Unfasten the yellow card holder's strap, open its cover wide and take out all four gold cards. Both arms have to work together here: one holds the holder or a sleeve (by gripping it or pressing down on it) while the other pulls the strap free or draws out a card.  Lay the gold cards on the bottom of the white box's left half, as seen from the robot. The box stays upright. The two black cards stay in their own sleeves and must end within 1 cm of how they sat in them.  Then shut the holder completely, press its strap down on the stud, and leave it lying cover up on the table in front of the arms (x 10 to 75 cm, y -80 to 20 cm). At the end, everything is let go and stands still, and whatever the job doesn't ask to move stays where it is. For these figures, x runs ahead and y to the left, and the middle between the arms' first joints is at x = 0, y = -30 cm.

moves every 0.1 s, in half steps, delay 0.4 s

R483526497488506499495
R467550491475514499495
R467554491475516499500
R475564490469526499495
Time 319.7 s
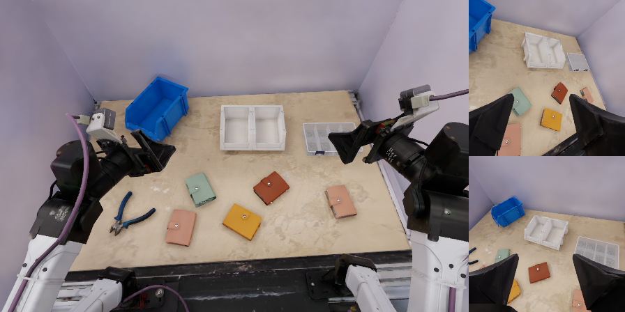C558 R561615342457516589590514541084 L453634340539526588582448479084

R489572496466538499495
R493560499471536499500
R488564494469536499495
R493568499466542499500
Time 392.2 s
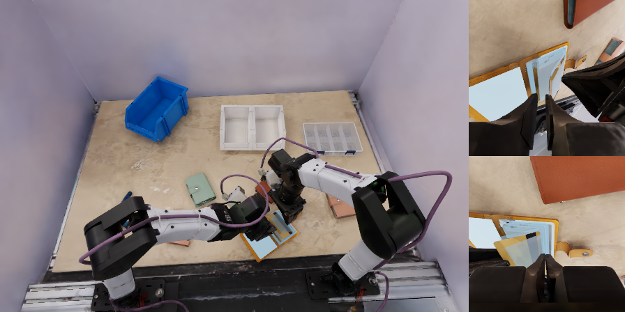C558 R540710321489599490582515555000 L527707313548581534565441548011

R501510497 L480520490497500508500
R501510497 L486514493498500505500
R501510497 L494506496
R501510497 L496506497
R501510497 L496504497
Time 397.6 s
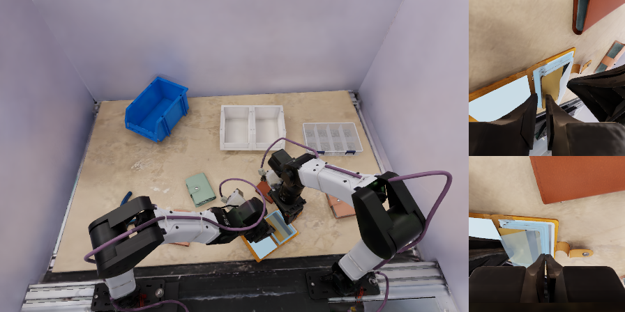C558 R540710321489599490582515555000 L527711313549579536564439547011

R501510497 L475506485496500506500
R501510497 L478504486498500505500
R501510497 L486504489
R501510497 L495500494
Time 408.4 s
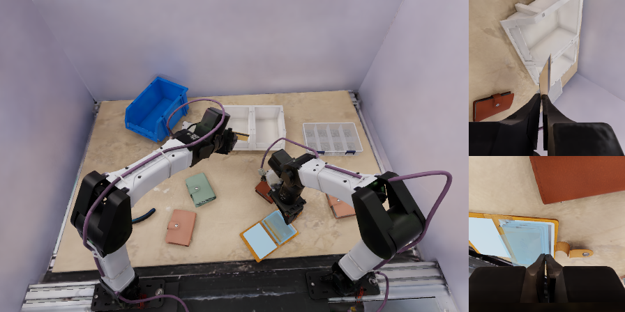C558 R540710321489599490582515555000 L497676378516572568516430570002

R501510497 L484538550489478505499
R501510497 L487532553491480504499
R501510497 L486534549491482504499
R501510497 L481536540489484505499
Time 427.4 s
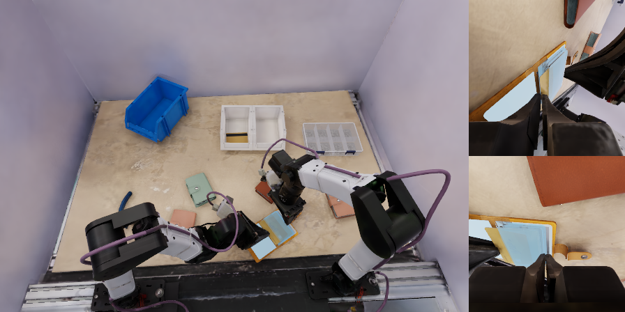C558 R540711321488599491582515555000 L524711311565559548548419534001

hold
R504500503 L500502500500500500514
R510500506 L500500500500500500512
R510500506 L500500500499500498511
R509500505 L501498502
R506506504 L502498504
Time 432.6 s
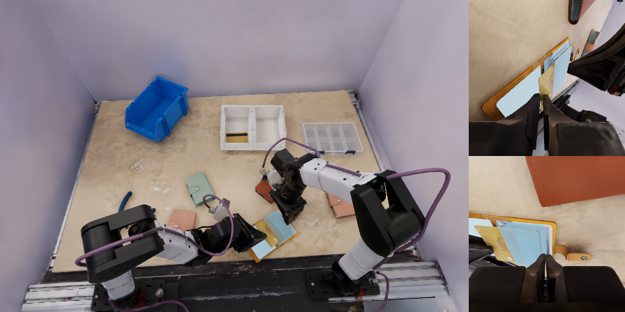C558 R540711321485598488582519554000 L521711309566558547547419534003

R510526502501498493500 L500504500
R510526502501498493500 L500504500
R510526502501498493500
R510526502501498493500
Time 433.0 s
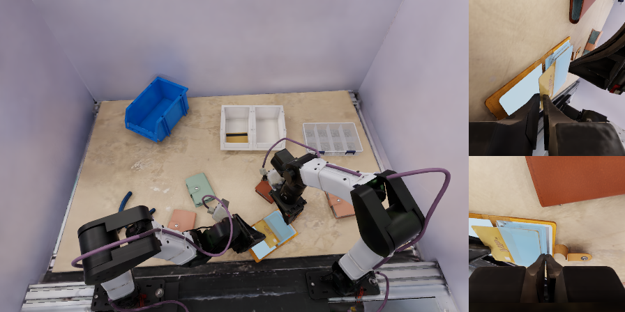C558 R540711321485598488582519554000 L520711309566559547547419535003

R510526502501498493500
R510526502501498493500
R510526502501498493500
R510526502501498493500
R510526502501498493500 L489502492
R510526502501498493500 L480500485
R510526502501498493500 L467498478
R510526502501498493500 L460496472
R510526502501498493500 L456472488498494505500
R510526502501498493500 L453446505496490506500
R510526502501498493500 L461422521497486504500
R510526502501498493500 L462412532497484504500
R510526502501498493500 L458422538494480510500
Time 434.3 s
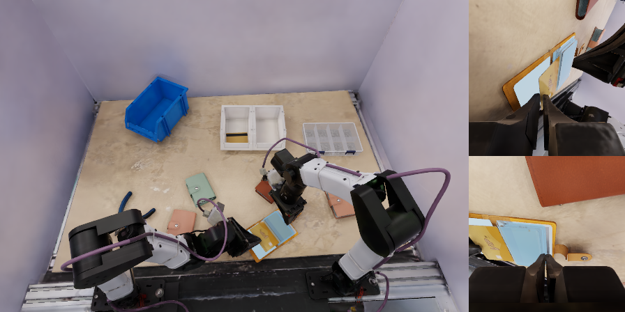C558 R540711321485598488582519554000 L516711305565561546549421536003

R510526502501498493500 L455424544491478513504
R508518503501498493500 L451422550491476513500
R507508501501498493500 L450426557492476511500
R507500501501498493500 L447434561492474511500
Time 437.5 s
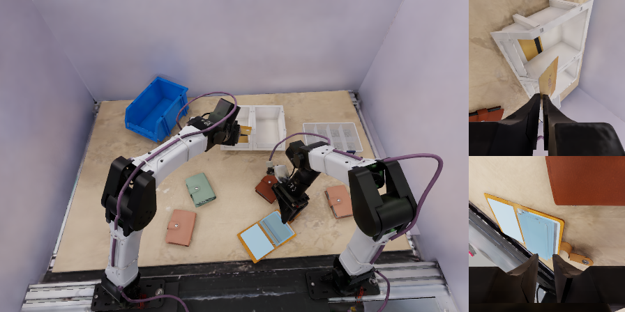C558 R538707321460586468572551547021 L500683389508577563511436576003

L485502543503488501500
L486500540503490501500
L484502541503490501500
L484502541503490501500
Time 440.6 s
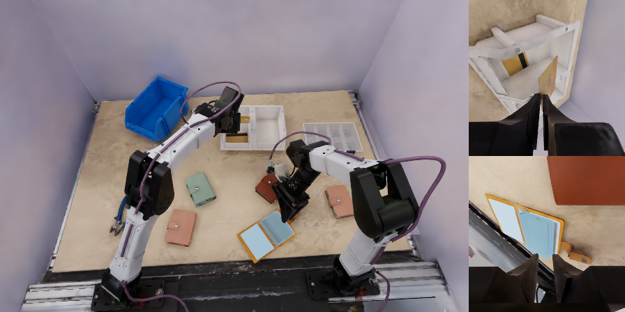C558 R538706321460586470572550548021 L499686402501578562503438578002

R498518481495502498500 L481582474476502505498
R499520480493502499500 L481586469477502507498
R499520480492502497500 L480590467476502509498
R499518480492502497500 L478594464475504512498
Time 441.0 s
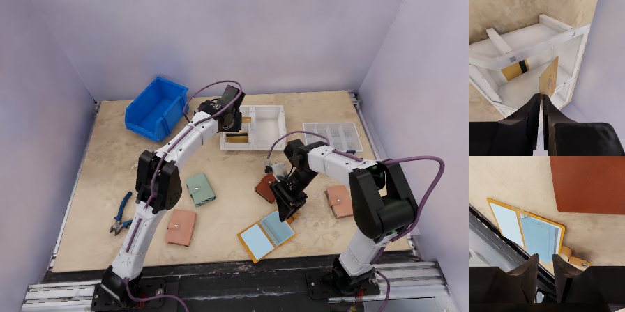C558 R536707322459587472571550550021 L501691406503581559501441581002

R500518478492500497500 L477594460473504513498
R497518475492500497500 L474590459471504514514
R495516471492500497500 L473588457469504515510
R492516470490500498500 L473582457469504515508
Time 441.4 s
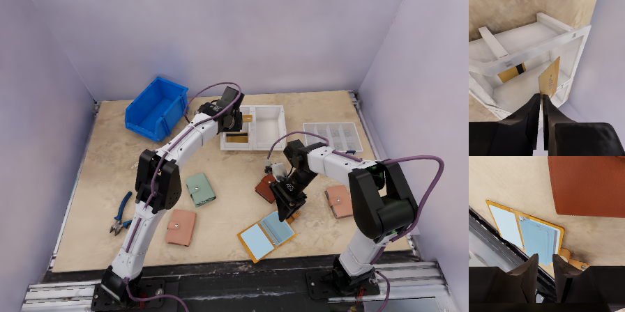C558 R536707323459587473571549550021 L501692408505579561498439580003

R491514471492502497500 L481554474480504509500
R492512475492502497500 L486526485488504503500
R495512476492502497500 L490512489492504502500
R499506479493502499500 L491512491494504501500
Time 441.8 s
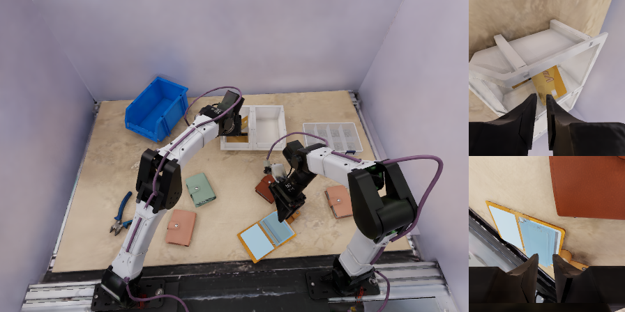C558 R535708322459587473571549550021 L500699405502583555500445583013

R499502479493502499500 L491510491494504501500
R499498479493502499500 L494508492
R498494477493502499500 L498498496
R498494477493500499500 L502494499
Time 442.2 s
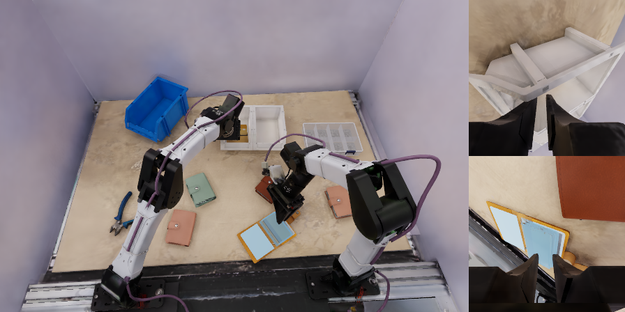C558 R534708321459587472571549550021 L499703404500586552501448586013

R499494479493500499500 L504492500
R499494479493500499500 L503492501
R499494479493500499500 L503492501
R499494480493500499500 L503492501
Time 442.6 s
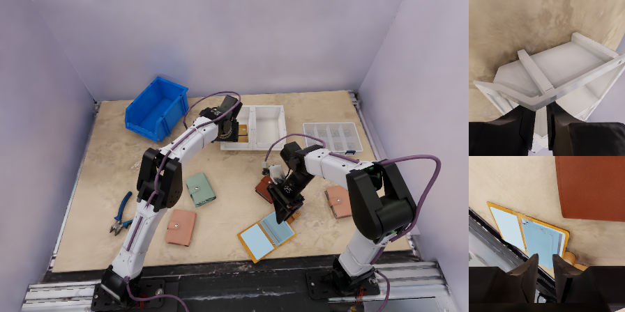C558 R534708321459587472572549549021 L498705403501587549503451587013

R499494480493500499500 L503492501
R499496483 L503492501
R498496487 L501492502
R500498491 L503492501
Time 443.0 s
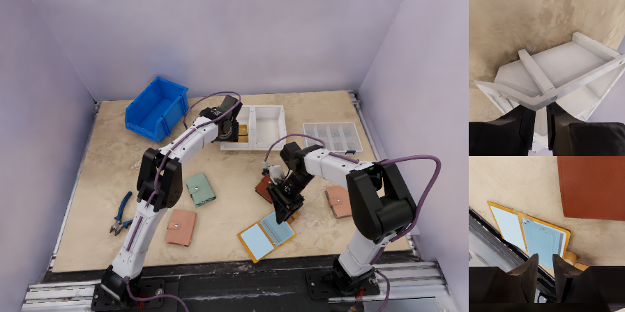C558 R534708321459587472572549549021 L498705402501587549503451587013

R499500494 L501492502
R499502494 L501492502
R500502496 L501494502
R498502496 L501494502
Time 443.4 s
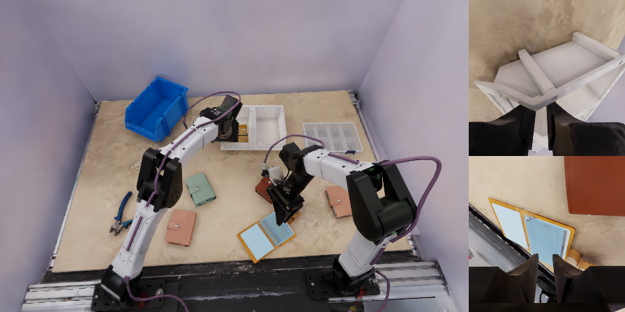C558 R534707319460587470572550548021 L498705402501587549503451587013

L501494502
L501494502
L501494502
L501494502
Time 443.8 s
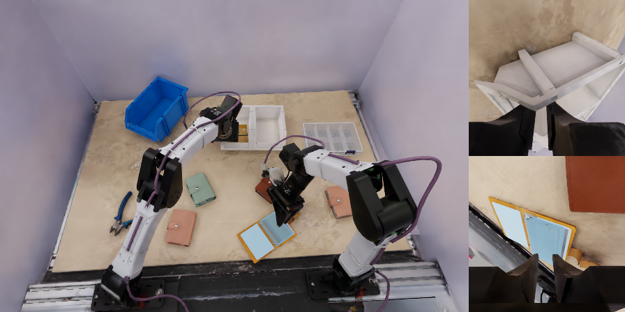C558 R534707319460587470572550548021 L498705402501587549503451587013

R504502503512500488500 L502476499
R507502505521500474500 L503456496504500500500
R509508509527500467500 L502426495513500500500
R511514519527502465500 L501396497523500498500
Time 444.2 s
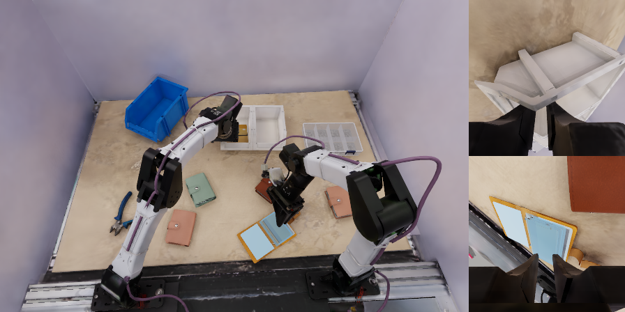C558 R534707318460586469572550547021 L498705402501587549503451587013

R515522522526504466500 L497376499532500498500
R517522523520506473500 L502400504529500500500
R515516522516506479500 L512426483527506500500
R513510523514506487500 L515454457521512501500
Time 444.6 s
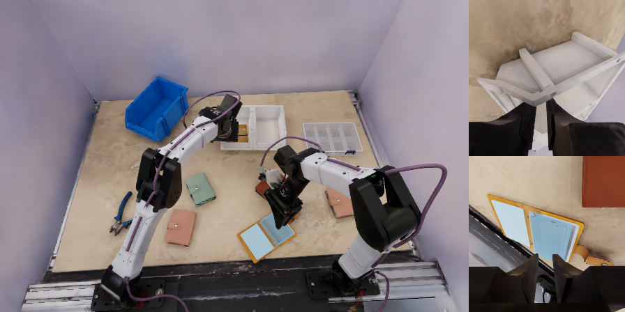C558 R533706317467591473574542552021 L497702402501587549503451587013

R510508522512504492500 L516470430517518503500
R508506521510502493500 L517460425520522499500
R507506519510500493500 L520448431522524496500
R506506517509500496500 L517456430521526497500
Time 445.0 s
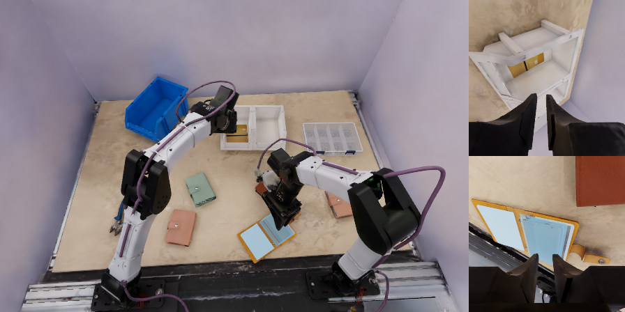C558 R534708317477595479579531553021 L496686400502580560502440580013

R505506515509500496500 L518470454516520497500
R504504513507500497500 L517488448510522497500
R503504510 L517500439505526497500
L512512419502530499500
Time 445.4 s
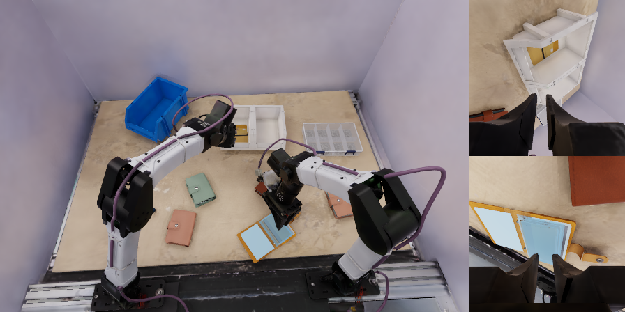C558 R534709317478595480580530552021 L496683385507578562510437577013

R499500494 L515502438502526499500
R498498492 L520494440505526496500
R498498492 L520496435503528496500
R498498492 L514512413499532498500
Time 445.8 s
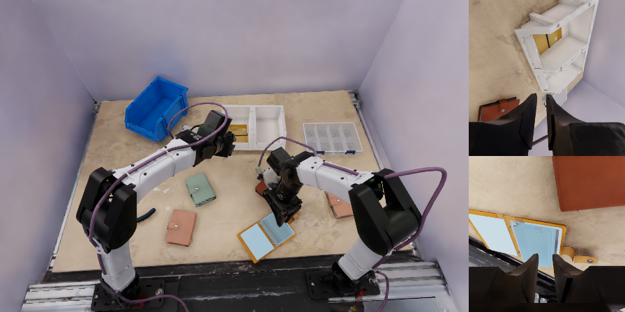C558 R535709320480597485581524554021 L495682375513576564517435574013

R498498492 L515508433499526498500
R498498492 L520508435501528497500
R498498492 L524510433501528497500
R501500493 L523524414500532500500
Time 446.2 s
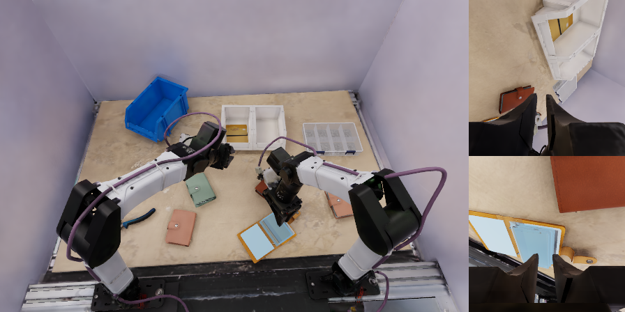C558 R535710320480597486581524554021 L494682364520576562524435572013

R502500495 L523518432500526500500
L529516435502526499500
L534520437501526497500
L537532420500530500500
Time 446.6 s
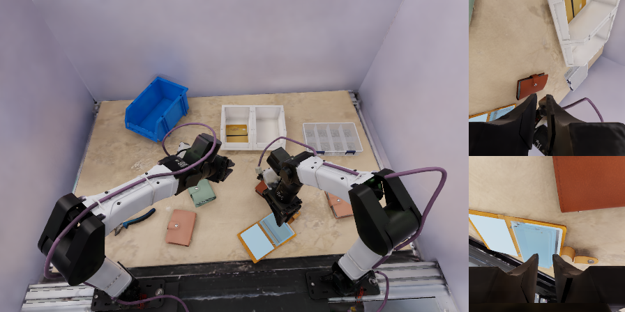C558 R535709320480597485580525554021 L495683353527576559532435569013

L532526436499526498500
L535524439499526498500
L538524440501524497500
L542532425500528500500
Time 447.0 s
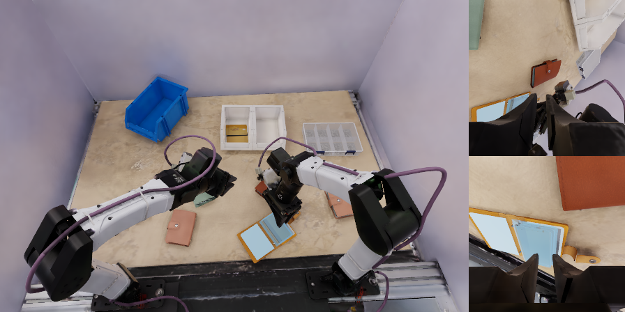C558 R535709319479597484580526553021 L496685342533577556540436565013

L537528438500524500500
L536526441499524498500
L536526441501524497500
L540534426499528498500
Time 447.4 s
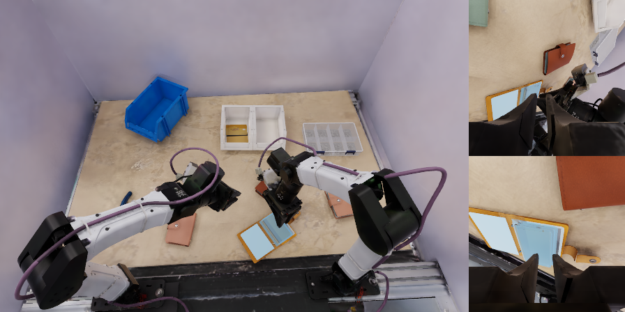C558 R535709319480597484580526553021 L500689331538577551547436561013

L536528436500524500500
L537532442499520498500
L539538446501520497500
L539550437500520500500
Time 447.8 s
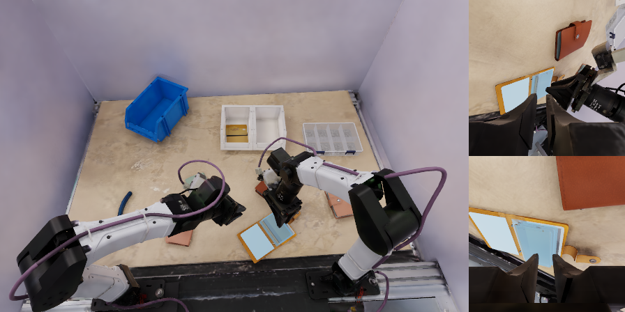C558 R535709319480597484580526553021 L504693321543578546554437556013

L533546449498516501500
L528554471498508501500
L523556487
L519560493
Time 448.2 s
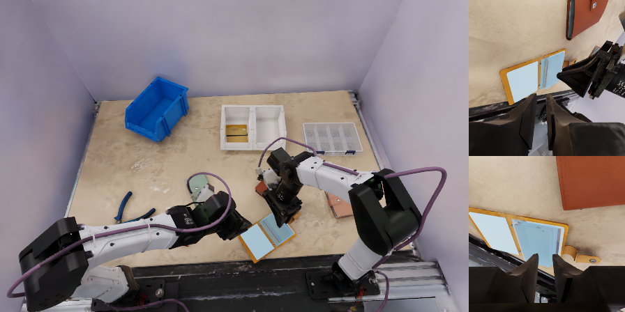C558 R535709319480597484580526553021 L508697311549577540560437549013

L518554491
L518544496
L517538499
L513534498
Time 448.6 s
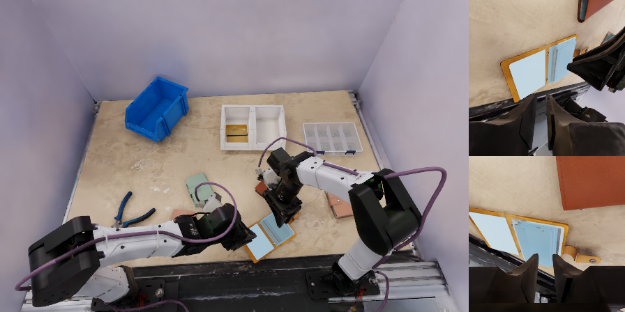C558 R535709319480597484580526553021 L511702305551578537563437546013

L508536498
L505538497
L504542498
L504540498
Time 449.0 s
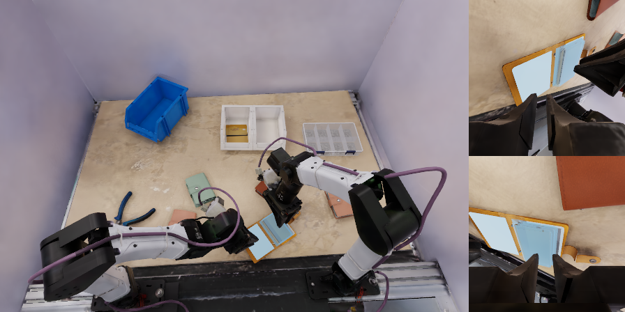C558 R535709319480597484580526553021 L513706304552577537563436545013

L504534498
L504526498
L504524498
L501526497
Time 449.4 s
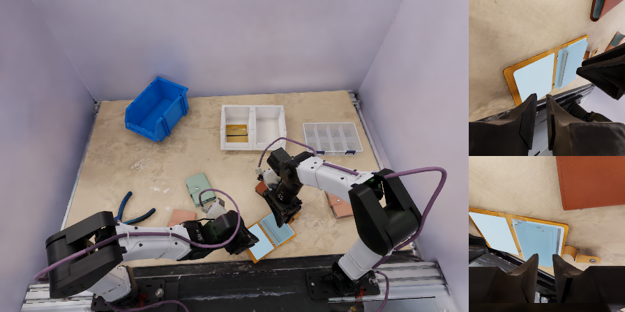C558 R535709319480597484580526553021 L513709304552577537562436545013

L501526497
L500524496
L499514498
hold
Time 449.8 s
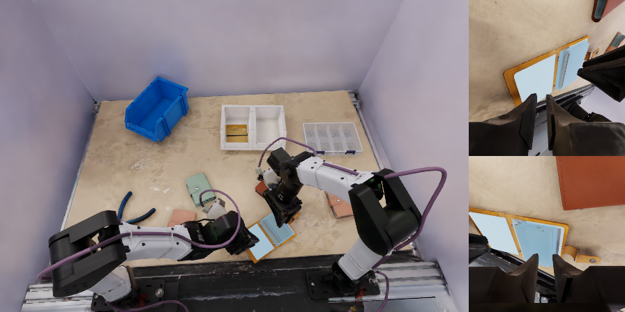C558 R535709319480597484580526553021 L514709305552577538562436545013

L497504499
L497504499
L497504499
L497504499
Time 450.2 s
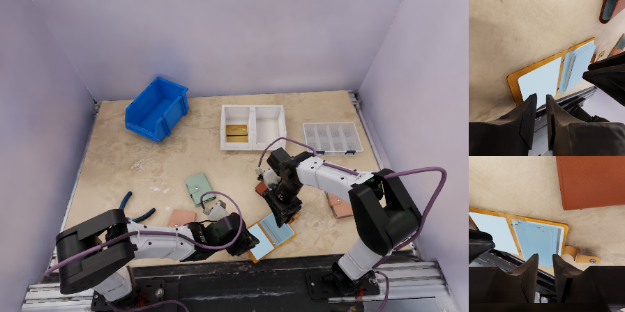C558 R535709319480597484580526553021 L514712304551577537562437546013

L497504499
L497504499
L497504499
L497504499
L497504499
L497504499
L497504499
R500502500 L497508499
R500506500 L497512499
R500508500 L497512499
R498512501 L494512496
R497510504 L491512495
R497508504 L489512496
R499506503 L489512496498502505500
